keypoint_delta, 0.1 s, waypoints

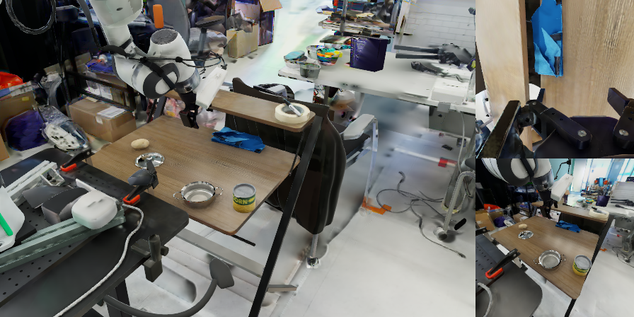R -115 563 1125, 22 88 41, -41 47 -78, 85. Camera 705, 0 54 84, 100 0 0

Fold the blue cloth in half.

R502512507485517469518480531
